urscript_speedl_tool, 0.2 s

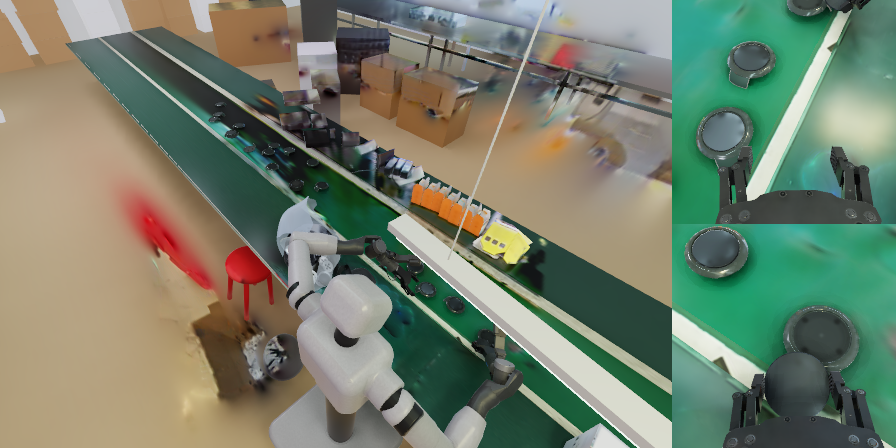R 609 1299 600, 20 69 70, 97 -3 -25, 61. L 350 1218 830, 70 64 -30, -39 0 -92, 72. Camera 1348, 0 70 71, 100 0 0

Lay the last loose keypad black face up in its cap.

speedl(in_tool([0.085, 0.102, 0.106, -0.31, 0.13, 0.36]), a=5) # right
rq_move(78) # right
speedl(in_tool([0.000, 0.000, 0.000, 0.00, 0.00, 0.00]), a=5) # left
rq_move(0) # left
